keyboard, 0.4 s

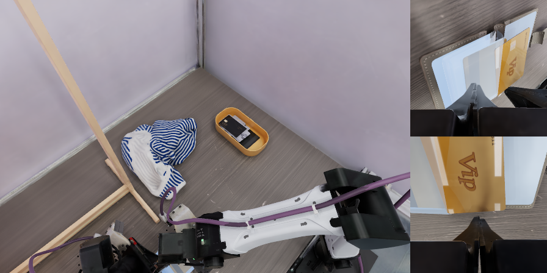R 2 730 97, -14 98 15, 75 1 67, 0. L -102 728 96, 42 74 53, 57 -66 48, 0. Camera 759, 0 84 54, 100 0 0

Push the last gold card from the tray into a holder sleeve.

-
